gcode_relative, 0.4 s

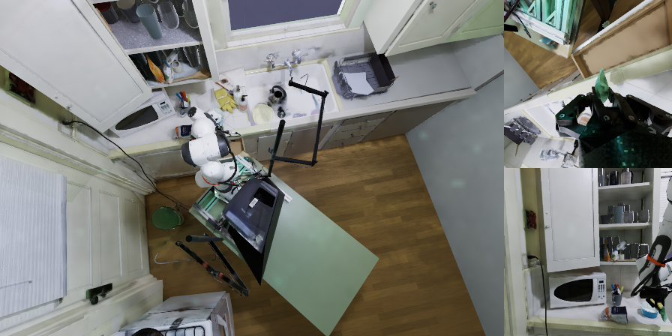R 271 -270 123, -22 -29 -93, 88 35 -32, 32. Camera -373 123 1689, 18 -21 -96, -76 -65 0

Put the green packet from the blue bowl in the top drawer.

G91 G1 X-27.8 Y18.7 Z-33.9 A-1.9 B9.3 C12.7 S0.0
